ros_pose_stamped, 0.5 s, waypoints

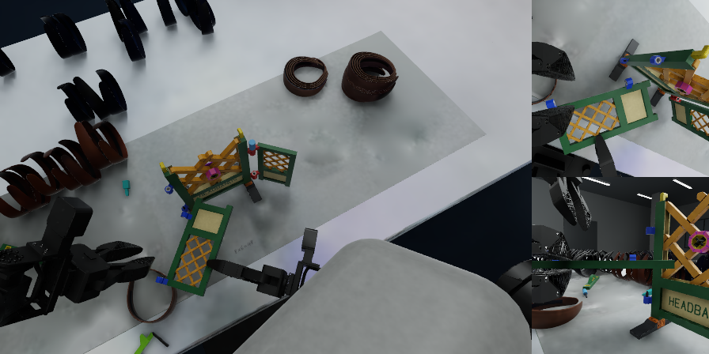R 296 87 148, 67 73 -13, -7 -12 -99, 10. L 360 197 220, 10 -50 -86, -85 -50 19, 32. Camera 165 21 872, 34 -17 -93, -44 -90 0
right_pose: {position: {x: 0.2959, y: 0.0871, z: 0.1484}, orientation: {x: -0.705, y: 0.262, z: -0.249, w: 0.610}}
right_gripper: {position: 0.0100}
left_pose: {position: {x: 0.3597, y: 0.1974, z: 0.2201}, orientation: {x: 0.848, y: -0.459, z: 0.171, w: 0.204}}
left_gripper: {position: 0.0318}

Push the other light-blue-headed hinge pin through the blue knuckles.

right_pose: {position: {x: 0.2954, y: 0.0824, z: 0.1521}, orientation: {x: -0.668, y: 0.317, z: -0.216, w: 0.637}}
right_gripper: {position: 0.0000}
left_pose: {position: {x: 0.3687, y: 0.2280, z: 0.2136}, orientation: {x: 0.824, y: -0.504, z: 0.166, w: 0.200}}
left_gripper: {position: 0.0324}
